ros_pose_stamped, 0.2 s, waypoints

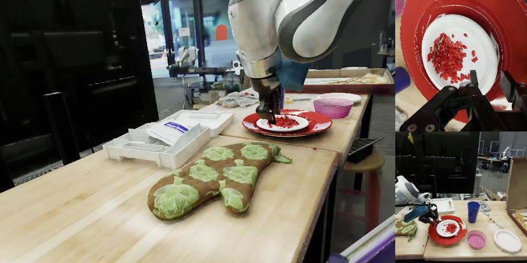R 400 62 62, 20 -46 -86, -35 79 -51, 35. Camera -78 585 270, 82 -47 -32, -52 -85 -9
pose: {position: {x: 0.4002, y: 0.0621, z: 0.0624}, orientation: {x: -0.198, y: 0.944, z: -0.257, w: 0.052}}
gripper: {position: 0.0345}

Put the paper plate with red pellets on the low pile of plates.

pose: {position: {x: 0.4021, y: 0.0671, z: 0.0593}, orientation: {x: -0.201, y: 0.946, z: -0.250, w: 0.054}}
gripper: {position: 0.0344}
